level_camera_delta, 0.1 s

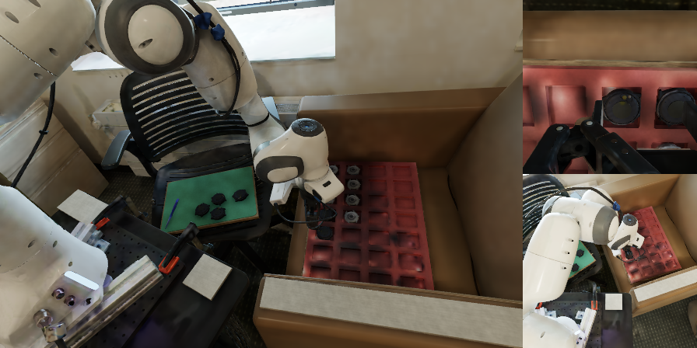R 20 767 545, 0 100 0, 22 0 98, 75. Camera 545, -13 71 70, 98 19 0

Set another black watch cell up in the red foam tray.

R449492524500501499504
